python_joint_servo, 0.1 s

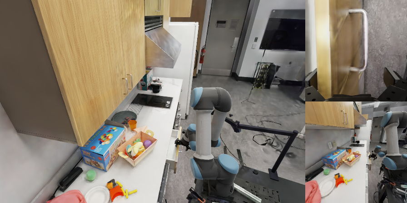R joints -256 -61 146 -187 -78 17, 274 -330 128, 25 -15 -96, -97 0 -25, 85. Camera 282 697 1168, 21 -84 -49, -97 -24 0
arm.servo_j([-4.468, -1.066, 2.551, -3.268, -1.359, 0.289])
arm.gripper.move(0.085)

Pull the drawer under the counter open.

arm.servo_j([-4.463, -1.099, 2.545, -3.213, -1.437, 0.278])
